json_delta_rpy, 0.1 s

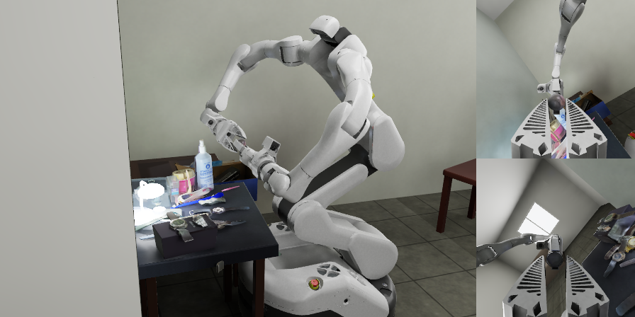R 352 -32 271, -2 100 -3, 58 -1 -82, 52. L 351 -6 269, 2 -100 4, -82 -4 -57, 41. Camera 973 1691 877, -32 -88 -34, -94 34 0

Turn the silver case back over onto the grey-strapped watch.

{"right": {"position": {"x": 0.3, "y": -5.5, "z": 1.1}, "grip": 0.45}, "left": {"position": {"x": 1.9, "y": 4.6, "z": -4.1}, "rotation": {"roll": 1.6, "pitch": 0.2, "yaw": -0.1}, "grip": 0.31}}
